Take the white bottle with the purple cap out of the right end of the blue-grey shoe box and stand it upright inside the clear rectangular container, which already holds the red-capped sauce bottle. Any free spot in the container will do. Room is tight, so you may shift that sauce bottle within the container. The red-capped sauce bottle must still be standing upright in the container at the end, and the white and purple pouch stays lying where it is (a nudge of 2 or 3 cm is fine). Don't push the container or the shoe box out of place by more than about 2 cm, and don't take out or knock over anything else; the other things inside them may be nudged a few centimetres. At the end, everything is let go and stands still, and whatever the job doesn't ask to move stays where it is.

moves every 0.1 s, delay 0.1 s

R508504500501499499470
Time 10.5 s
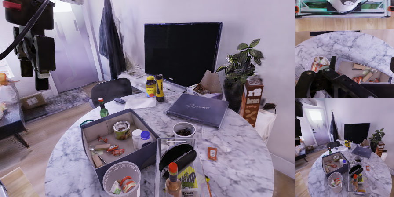C527 R434529329472595488426487566089e367461257

R517509499501497498470
R530516499502495497473
R540522498503493496483
R535520499503493497493
R537522499503493497500
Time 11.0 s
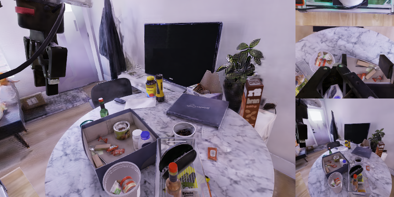C527 R441532329475596488423488563058e369459258

R539522499503492497500
R543524498504492496500
R546525498504491496500
R547526498504491495500
R547526498503491495500
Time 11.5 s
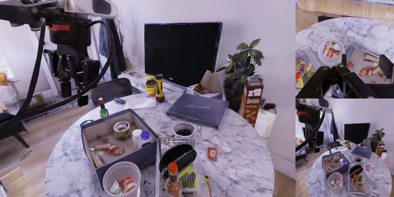C527 R456540329480598490418489556058e376456263

R547526498503491495500
R548526498503490495500
R549526498504490495500
R549525498504490496500
R550524498503491496500
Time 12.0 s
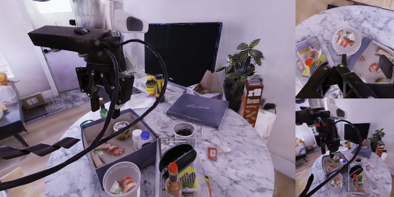C527 R472550328487599493412492547058e383453269

R551522499503491495500
R552521500503490495500
R553521500503490495500
R552521500502490495500
R539515501502493496500
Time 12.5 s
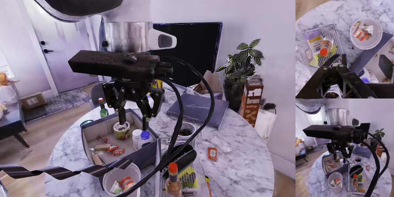C527 R487559327493600496407495538058e393451276

R536514503502494497500
R533512504502494497500
R533511505503494497500
R531510505503495498500
R525507505503496498500
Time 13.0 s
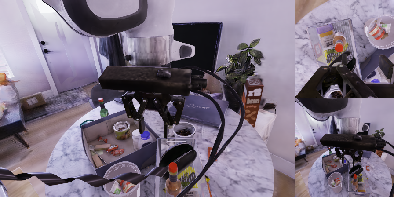C527 R499565326497600496405498530058e401451283

R522505505503496498500
R519504505503497498500
R517503505503497499500
R516503504503497499500
R516503504503497499500
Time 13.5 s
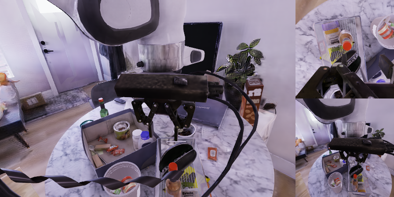C527 R504568326498600497404499528058e404451287

R516503504503498498500
R515503505503498498500
R513501505503498499500
R510500505
R509498505
